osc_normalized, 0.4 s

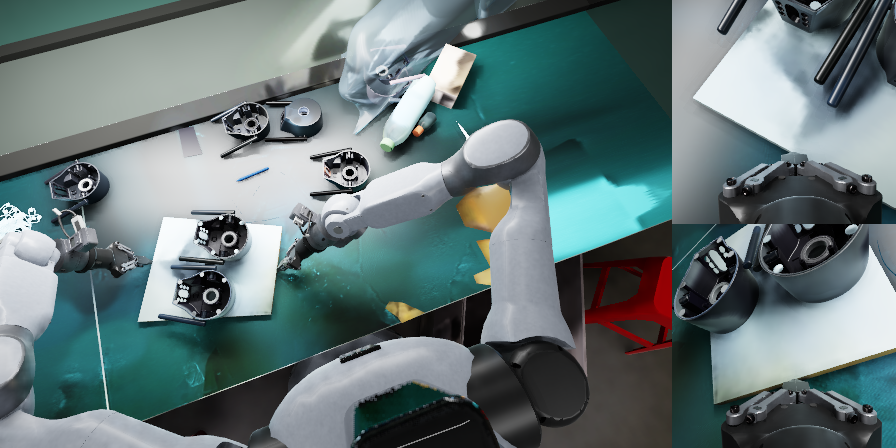R 373 112 11, -4 66 -75, 75 -48 -46, 0. L 514 439 10, -1 -43 -90, -99 -10 6, 0. Camera 133 27 978, 31 -11 -95, -34 -94 0

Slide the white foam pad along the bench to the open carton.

[-0.142, -0.483, -0.005, 0.117, 0.073, -0.071, 1.00, -0.271, -0.424, 0.002, -0.041, 0.176, -0.249, 1.00]
